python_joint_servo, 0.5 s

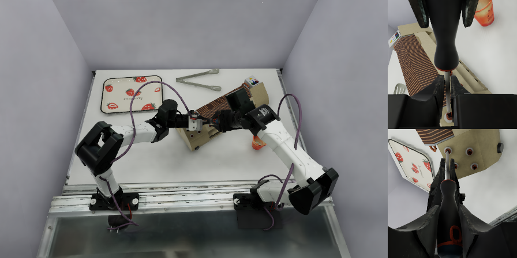R joints 32 71 74 -60 3 111, 261 -112 244, 49 25 -84, -84 -12 -53, 26. L joints -41 100 55 33 42 40, 305 -86 174, 11 -98 -16, -86 -1 -51, 5. Camera -189 -6 958, 50 -3 -86, -1 -100 3
right.servo_j([0.564, 1.235, 1.294, -1.040, 0.054, 1.929])
right.gripper.move(0.026)
left.servo_j([-0.715, 1.748, 0.953, 0.568, 0.738, 0.706])
left.gripper.move(0.005)

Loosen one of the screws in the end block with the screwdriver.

right.servo_j([0.564, 1.222, 1.271, -1.024, 0.049, 1.913])
right.gripper.move(0.000)
left.servo_j([-0.716, 1.744, 0.950, 0.570, 0.761, 0.719])
left.gripper.move(0.003)
